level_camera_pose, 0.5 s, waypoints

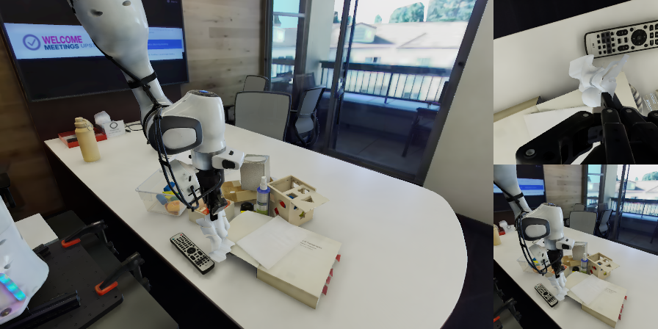R -98 447 591, -1 100 2, -56 -2 83, 2. Camera 645, 0 43 90, 100 1 0
R476612398499600502444498583002

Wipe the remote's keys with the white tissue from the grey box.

R473620390500600501434499575000
